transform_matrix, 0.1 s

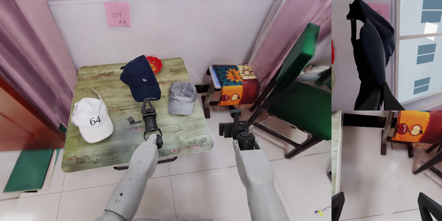R 590 -284 105, 78 -8 -62, 2 -99 14, 89. L 662 148 204, 93 22 31, -30 -7 95, 4. Base. Camera 159 61 842, 57 -1 -82, 0 -100 2
right matrix: 0.628 0.015 0.778 0.590 0.122 -0.989 -0.079 -0.284 0.769 0.144 -0.623 0.105; gripper: 0.089
left matrix: -0.229 -0.302 0.925 0.662 0.973 -0.073 0.218 0.148 0.002 0.951 0.311 0.204; gripper: 0.004
base: 0.000 0.000 0.000

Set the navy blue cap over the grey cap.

right matrix: 0.629 0.015 0.777 0.590 0.123 -0.989 -0.080 -0.284 0.768 0.146 -0.624 0.105
left matrix: -0.230 -0.302 0.925 0.662 0.973 -0.074 0.217 0.148 0.003 0.950 0.311 0.204; gripper: 0.000
base: 0.005 -0.009 -0.010
